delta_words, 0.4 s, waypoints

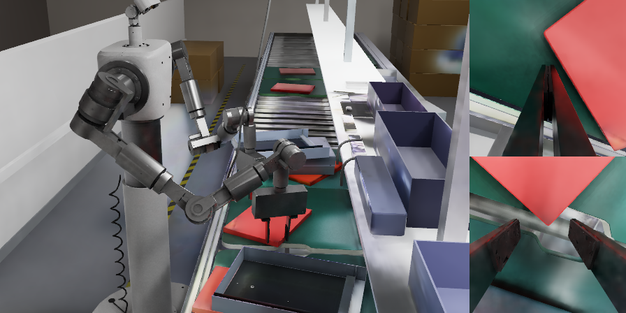R 136 832 1526, -2 100 10, 98 0 22, 56. L 65 835 1855, 4 100 -4, 43 -6 -90, 0. Camera 872, 0 34 94, 100 0 0

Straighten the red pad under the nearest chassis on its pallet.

R down 18 away 10 tipaway 0 close 1 L right 4 down 20 away 2 tipaway 0
